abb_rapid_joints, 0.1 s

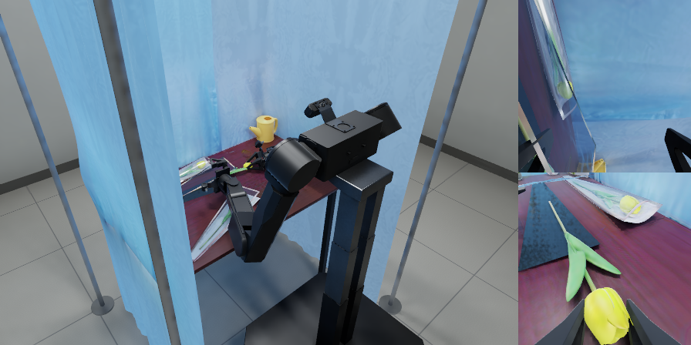R joints -43 15 30 -36 -8 52 -8, 592 -94 24, 46 81 -36, 87 -49 2, 35. L joints 16 -10 -26 82 105 0 20, 556 130 114, 100 -6 3, -3 0 100, 99. Camera -641 853 1045, 64 -52 -56, -63 -77 0
T_ROB_R: MoveAbsJ [-42.7,15.5,29.7,-36.1,-7.8,52.4,-7.7], vmax, fine, tool0;
T_ROB_R: g_MoveTo 35.1;
T_ROB_L: MoveAbsJ [15.6,-10.0,-26.0,81.9,105.0,0.4,19.7], vmax, fine, tool0;
T_ROB_L: g_MoveTo 99.1;

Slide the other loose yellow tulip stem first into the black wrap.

T_ROB_R: MoveAbsJ [-40.5,15.9,28.1,-42.0,-9.8,51.5,-2.0], vmax, fine, tool0;
T_ROB_R: g_MoveTo 30.9;
